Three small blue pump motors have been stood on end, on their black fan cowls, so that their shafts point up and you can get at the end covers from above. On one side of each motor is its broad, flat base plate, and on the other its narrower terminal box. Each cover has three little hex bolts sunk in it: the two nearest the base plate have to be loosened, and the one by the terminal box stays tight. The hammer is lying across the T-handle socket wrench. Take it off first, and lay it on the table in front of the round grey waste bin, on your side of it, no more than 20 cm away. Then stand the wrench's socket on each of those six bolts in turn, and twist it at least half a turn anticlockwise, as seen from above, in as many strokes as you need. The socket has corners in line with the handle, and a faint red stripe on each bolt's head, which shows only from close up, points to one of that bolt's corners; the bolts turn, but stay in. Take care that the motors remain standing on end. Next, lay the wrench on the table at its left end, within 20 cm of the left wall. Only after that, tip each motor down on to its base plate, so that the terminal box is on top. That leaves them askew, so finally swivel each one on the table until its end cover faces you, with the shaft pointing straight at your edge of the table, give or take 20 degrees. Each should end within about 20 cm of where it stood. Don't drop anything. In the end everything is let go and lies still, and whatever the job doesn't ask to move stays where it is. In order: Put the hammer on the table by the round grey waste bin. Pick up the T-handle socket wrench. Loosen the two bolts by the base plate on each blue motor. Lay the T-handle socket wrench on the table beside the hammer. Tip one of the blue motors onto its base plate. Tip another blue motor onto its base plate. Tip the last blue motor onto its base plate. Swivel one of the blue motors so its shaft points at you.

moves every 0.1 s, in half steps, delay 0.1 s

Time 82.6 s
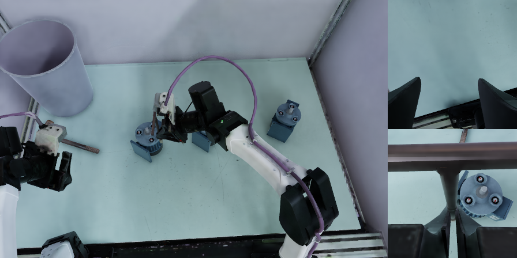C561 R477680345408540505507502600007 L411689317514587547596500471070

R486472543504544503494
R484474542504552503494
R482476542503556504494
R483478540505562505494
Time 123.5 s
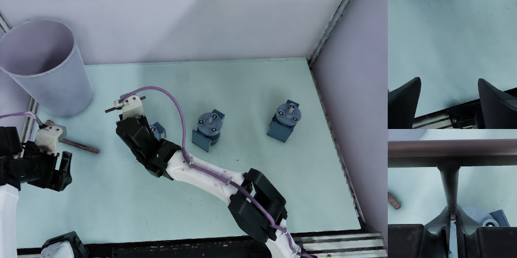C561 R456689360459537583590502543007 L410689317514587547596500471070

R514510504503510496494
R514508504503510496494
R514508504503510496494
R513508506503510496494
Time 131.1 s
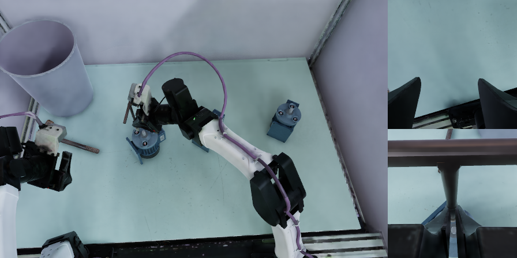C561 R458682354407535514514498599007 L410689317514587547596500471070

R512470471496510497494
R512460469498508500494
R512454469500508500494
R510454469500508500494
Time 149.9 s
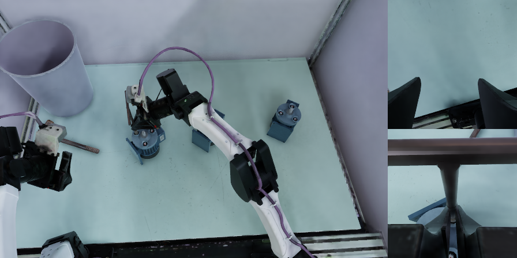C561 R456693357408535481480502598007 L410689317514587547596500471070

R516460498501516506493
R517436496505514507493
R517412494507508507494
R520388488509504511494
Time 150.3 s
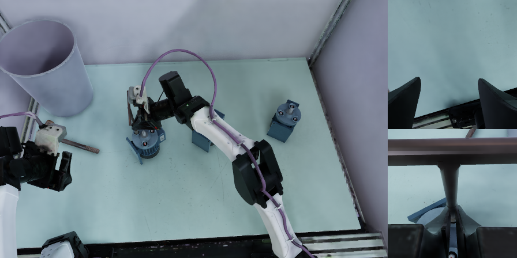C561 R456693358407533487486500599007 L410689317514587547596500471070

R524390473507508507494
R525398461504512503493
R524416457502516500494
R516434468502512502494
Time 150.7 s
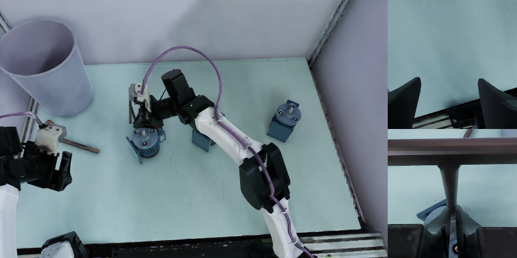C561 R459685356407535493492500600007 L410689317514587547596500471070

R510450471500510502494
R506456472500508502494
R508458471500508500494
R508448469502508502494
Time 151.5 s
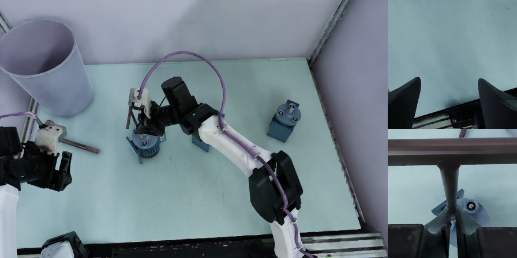C561 R461686350409541501503503600007 L410689317514587547596500471070

R506446485505500507493
R506448485505498507494
R504446484505498509494
R504446482505496509494
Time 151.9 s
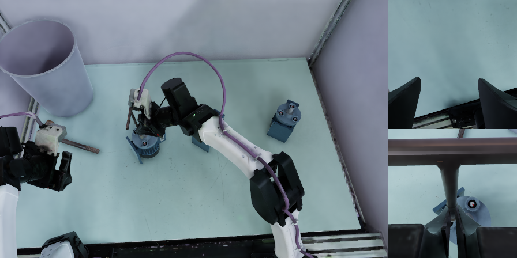C561 R461686351409541503504503600007 L410689317514587547596500471070

R504450484503496508493
R502460488503496506494
R499482490
R497502494
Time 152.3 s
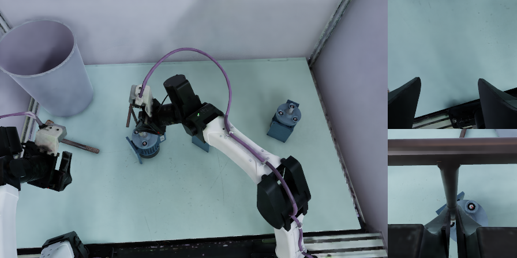C561 R462678349407538504504500600007 L410689317514587547596500471070

R496512497
R496512497
R496512499
R498512502
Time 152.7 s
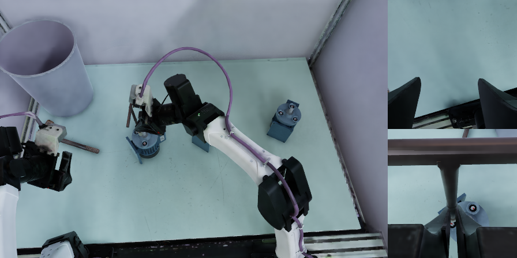C561 R462677348407537502503501600007 L410689317514587547596500471070

R498512502
R498512502
R498512502
R498512502
R497512504
R499508504
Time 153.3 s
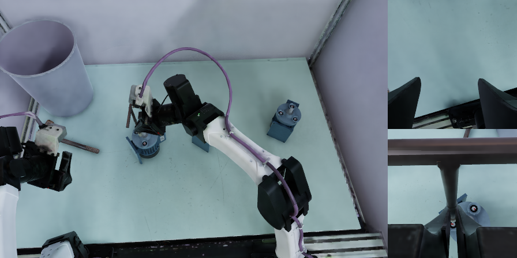C561 R462678348407538502502501600007 L410689317514587547596500471070

R500504502
R500496502
R500490502
R500490502
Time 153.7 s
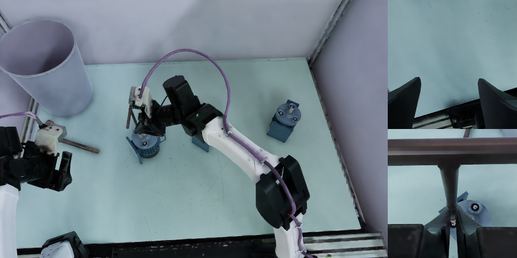C561 R462680348408538501502502600007 L410689317514587547596500471070

R500490502
R500492502
R502494502
R502496500
R502496500
R520486503502516500494
R538478503502530502494
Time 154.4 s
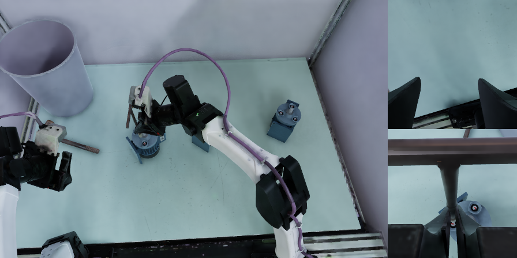C561 R462679349408538502503502600007 L410689317514587547596500471070

R556472503502544502494
R566458507506552503494
R564448517511556506494
R564454522511558506494
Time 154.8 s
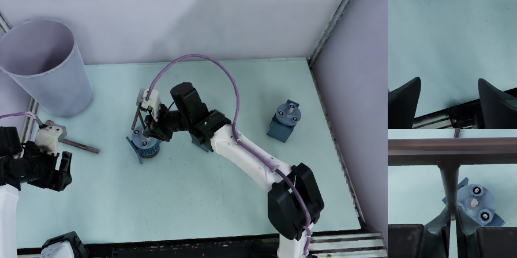C561 R470678347410541518521504598007 L410689317514587547596500471070

R566472523509558505494
R568488521506560503494
R568492519506560503494
R570490519508560503494
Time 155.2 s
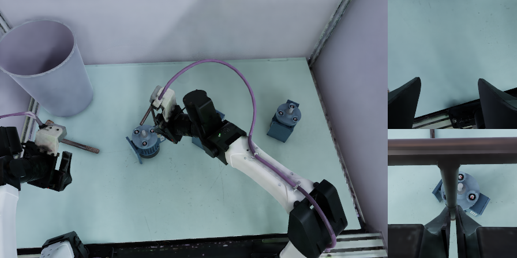C561 R478676348418541539544503590007 L410689317514587547596500471070

R570484519510562503494
R572482520510562503494
R574482520510562503494
R578486520510562503494
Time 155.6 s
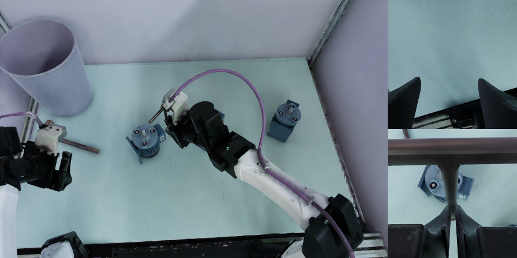C561 R487675348430542558564502577007 L410689317514587547596500471070

R580490521510564503493
R582490519508564503494
R583490517508564503494
R585492515508564503494
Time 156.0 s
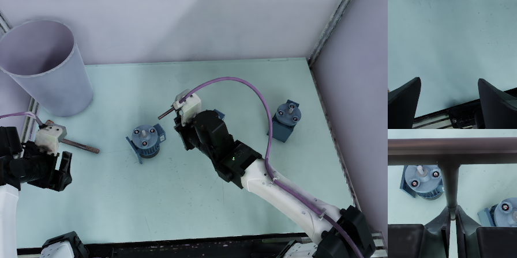C561 R495673349446540574581500559007 L410689317514587547596500471070

R589498512506564501494
R592504508504566499494
R594510506502566498494
R598514503503566496494
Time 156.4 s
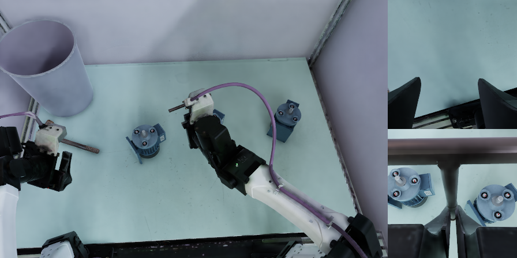C561 R503671351466538586593501537007 L410689317514587547596500471070

R601518501501566496494
R603520499501566496494
R599526499503564496494
R593528496503560494494
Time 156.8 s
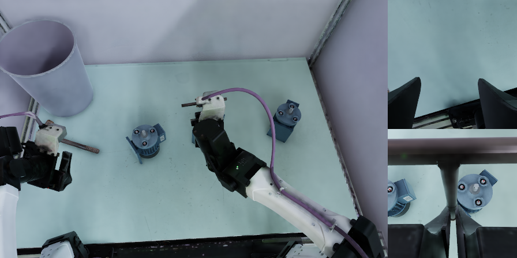C561 R513672351488539591599501513007 L410689317514587547596500471070

R581526495503552494494
R573530493501544494494
R566534492501538492494
R557536493501534492494
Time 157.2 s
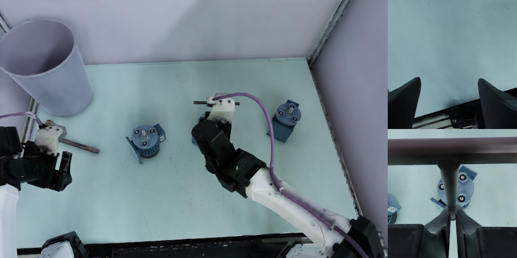C561 R519673352503538593600503496007 L410689317514587547596500471070

R555538493499530490494
R553538493499530490494
R551540495498528488494
R553544495498528488494
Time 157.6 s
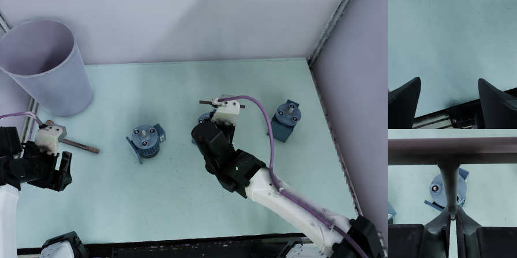C561 R522674351510537592599505487007 L410689317514587547596500471070

R547542494498524486494
R543540494498520486494
R537536493498516486494
R537536495498516486494
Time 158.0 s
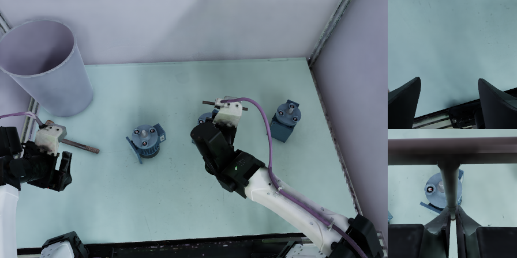C561 R524675351513537592599505484007 L410689317514587547596500471070

R535534495498514486494
R535534495498514486494
R529528496498512488493
R520514499499510492494
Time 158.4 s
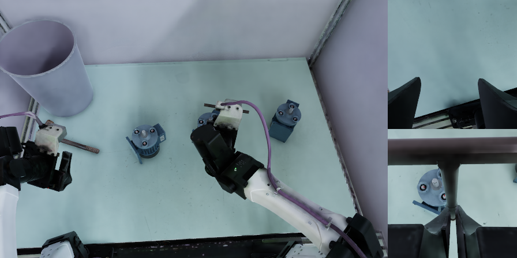C561 R527679350518538591598500480007 L410689317514587547596500471070

R512502502501506496494
R508498499
hold
hold
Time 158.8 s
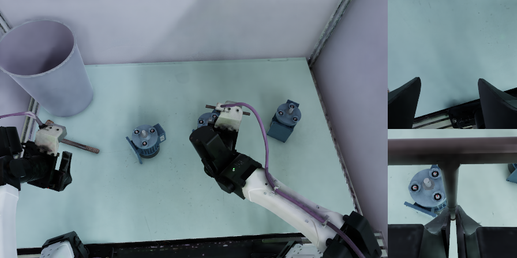C561 R528679350521537590597498478007 L410689317514587547596500471070

hold
hold
R492496529502514502494
R485494556503528504494
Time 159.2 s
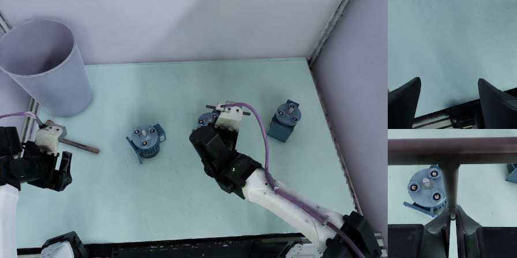C561 R528680350522537590597498477007 L410689317514587547596500471070

R482492562503530506494
R479482570512530514494
R486474563520528519494
R489466551520524519494
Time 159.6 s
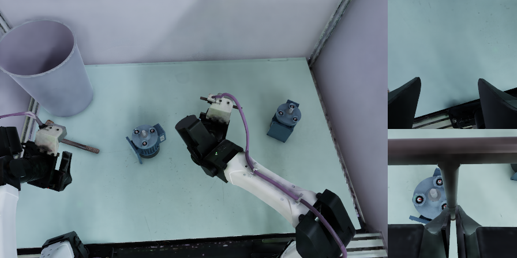C561 R524682359533537587594500465007 L410689317514587547596500471070

R495480538518520516494
R503496523514516514494
R508506515509514507494
R506518513506510503494
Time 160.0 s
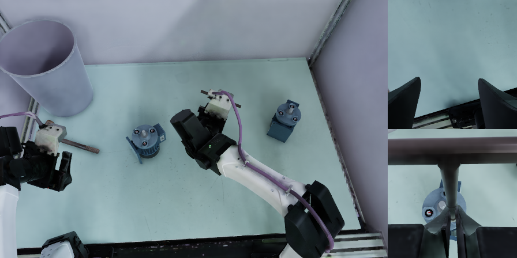C561 R523682362537535586591507458007 L410689317514587547596500471070

R505518511502508500494
R505520509500506498494
R507520507498504498494
R507520507499504496494
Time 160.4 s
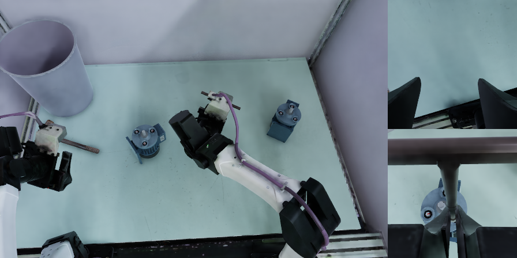C561 R523685363539535585590506457007 L410689317514587547596500471070

R507518505
R507520505497504496494
R507522505497504496494
R507522505497504494494
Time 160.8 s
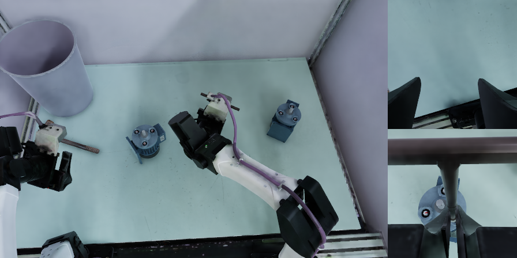C561 R523687363539536585590504457007 L410689317514587547596500471070

R509522505497504494494
R510516503497502496494
R510510503
R510506503
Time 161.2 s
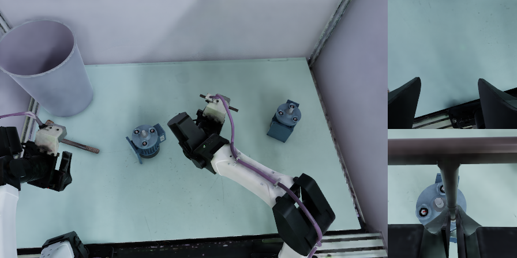C561 R523689363540537584590502456007 L410689317514587547596500471070

R509504505
R507504505
R507504505
R506504503
R504504503
R502504500
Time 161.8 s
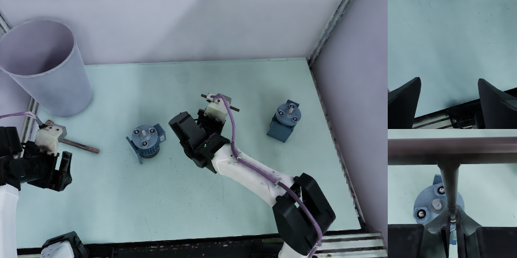C561 R524690363541537584590502456007 L410689317514587547596500471070

hold
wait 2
R500506500
R500510502499500496494
R498512502
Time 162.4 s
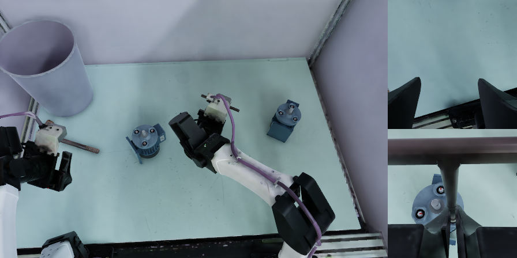C561 R524691363541537583590501456007 L410689317514587547596500471070

R497512504
R497510504500502498494
R498512502498500498494
R498516502
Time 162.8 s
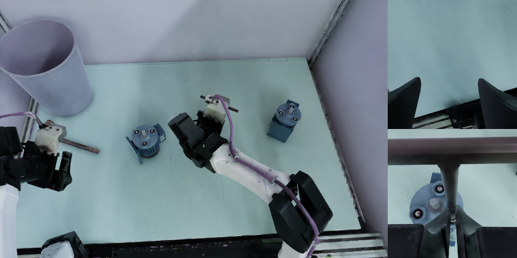C561 R524692364542536583589499455007 L410689317514587547596500471070

R496520501494500497494
R494524499494498497494
R494528499493498495494
R500500500500500500494
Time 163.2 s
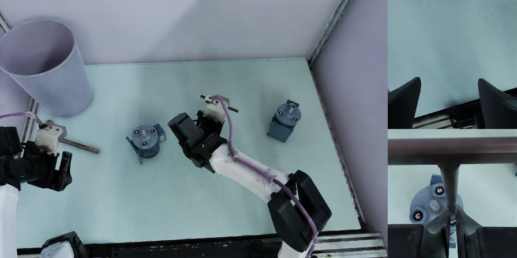C561 R524692364543535583589500454007 L410689317514587547596500471070

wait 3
R500492498500500502494
R500486498502500502494
R500486498
R500486498
R500486498
R500486498
R500486498
R500486498
R500486498
R500486498
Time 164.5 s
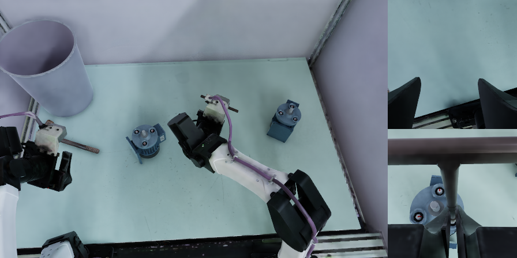C561 R525692364543535583589500454007 L410689317514587547596500471070

R500488500
R498488502
R496488503503500504494
R496488503505500505494
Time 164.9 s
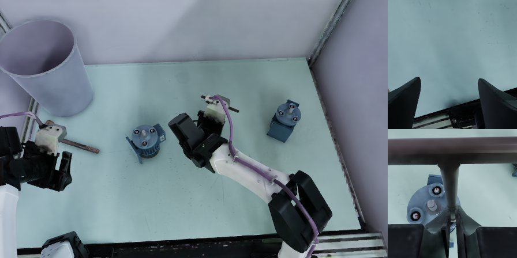C561 R525692363544535583589498454007 L410689317514587547596500471070

R495488505505500505494
R495490505505500505494
R493494505
R493498505
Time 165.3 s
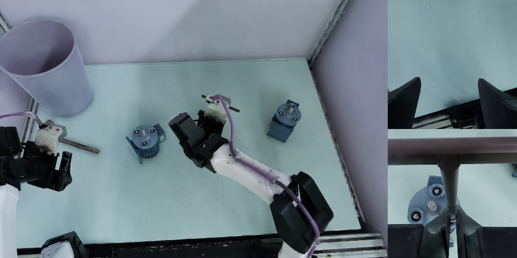C561 R525690363543535583589499454007 L410689317514587547596500471070

R495498505
R496498503
hold
hold
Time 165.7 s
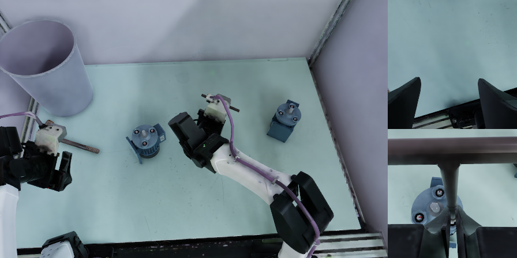C561 R525690364543534584589501454007 L410689317514587547596500471070

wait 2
R495502495
R491502493498498500494
R491500493
R493502493
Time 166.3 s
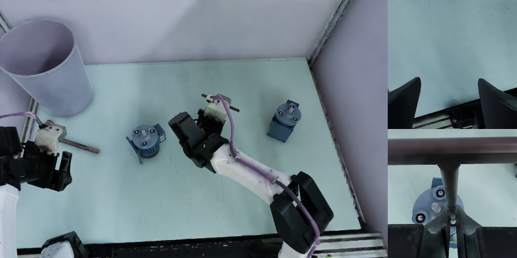C561 R525690364543534584589502454007 L410689317514587547596500471070

R497502494
R497502494
R497502494
R497502494
R497502494
R497502496
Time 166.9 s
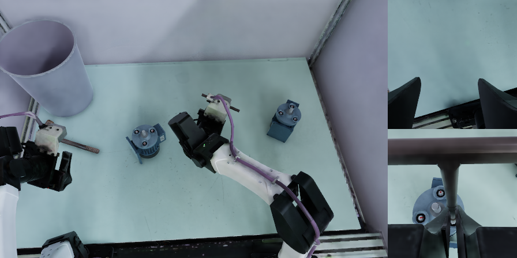C561 R525690364543534584589502454007 L410689317514587547596500471070

R497502496
hold
hold
hold
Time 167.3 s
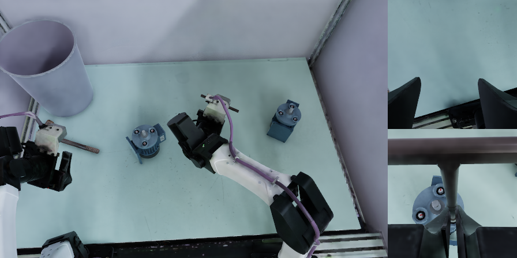C561 R524690363543535583589501454007 L410689317514587547596500471070

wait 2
R500504502
R500510502
R500514502498500498494
R500518502
R498522502497500496494
R498526502
R497530504495500495494
R497534504495500493494
R497540504493500493494
R497540504493500493494
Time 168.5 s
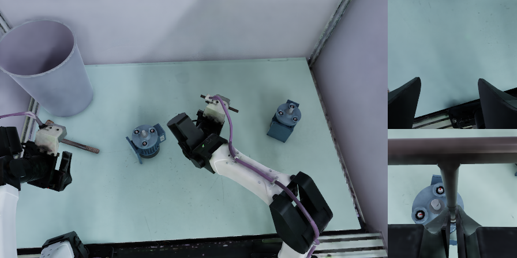C561 R524691363543535583589500454007 L410689317514587547596500471070

R497540504493500493494
R497538504493500493494
R498540502493500493494
R498544502493500493494
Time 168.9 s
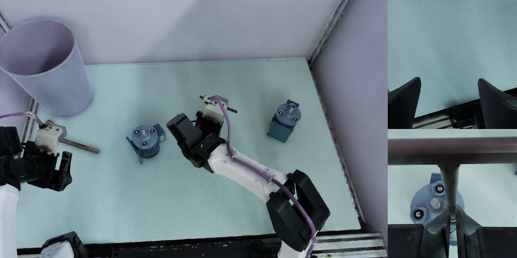C561 R524692364544535583589499454007 L410689317514587547596500471070

R500546502491500493494
R500546500491500493494
R500500500500500500494
hold
